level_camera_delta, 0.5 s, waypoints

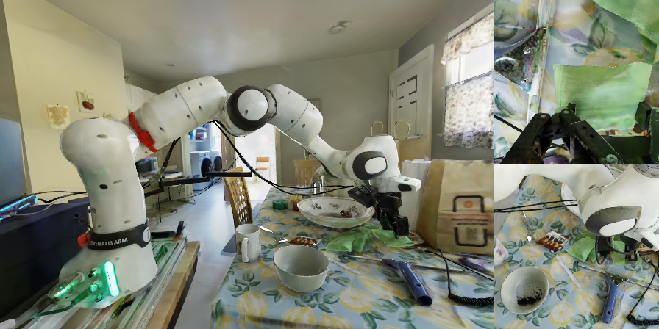R 471 331 633, 15 99 -1, 10 0 99, 65. Camera 377, 0 9 100, 100 5 0

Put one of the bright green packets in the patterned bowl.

R483392567499453491499
